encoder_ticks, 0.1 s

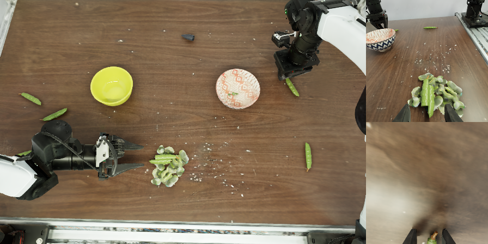R joints 13 140 115 -66 -1 -5, 455 -297 14, -1 0 -100, 30 -95 0, 24. L joints -39 102 17 63 42 21, 192 96 74, 10 -95 -28, -99 -8 -8, 35. Camera 31 -19 726, 36 2 -93, 3 -100 -1
2193,3636,3356,1298,2041,1992,24,1600,3212,2243,2761,2531,2286,35

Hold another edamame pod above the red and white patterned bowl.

2193,3636,3356,1298,2041,1993,23,1601,3210,2243,2764,2531,2285,36
